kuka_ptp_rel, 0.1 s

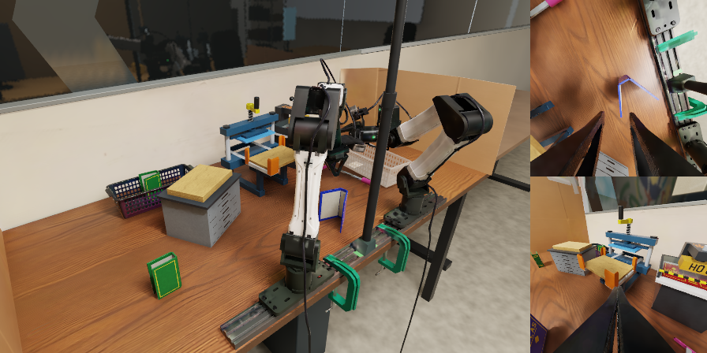R joints -19 58 17 33 -62 -8, 294 -197 224, 74 67 -9, 67 -74 1, 0. L joints -59 98 92 -74 8 56, 168 -52 181, -5 -18 -98, -92 40 -2, 34. Camera -414 679 646, 69 -55 -47, -62 -78 -1

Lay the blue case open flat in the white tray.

R: PTP_REL {A1 0.13, A2 0.00, A3 0.02, A4 -0.01, A5 0.11, A6 0.03}
L: PTP_REL {A1 -0.09, A2 0.30, A3 -0.25, A4 0.11, A5 0.07, A6 -0.17}
L: GRIP(34.9)
